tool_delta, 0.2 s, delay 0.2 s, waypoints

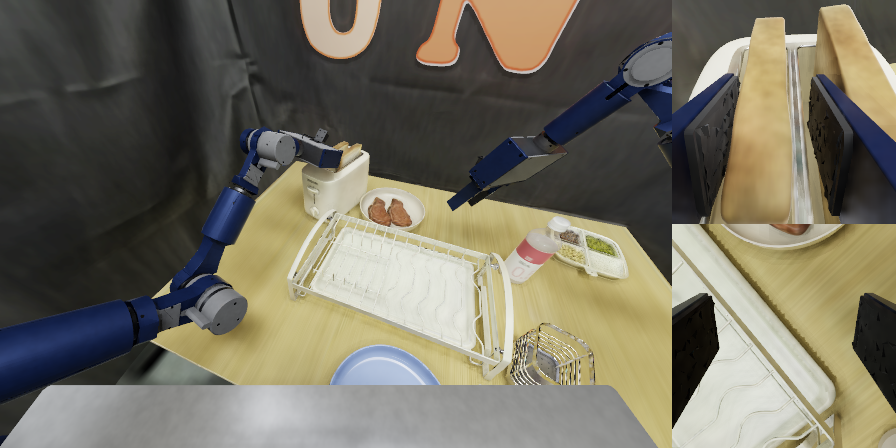R 301 327 422, -31 91 27, 88 17 45, 60. L -1 324 656, 52 43 74, 80 5 -60, 30. Base. Head 0 44. Camera 512, 1 69 72, 100 -1 0

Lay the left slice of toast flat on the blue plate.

R500500501500500500499 L500500500501500500491 B500500499 E500499
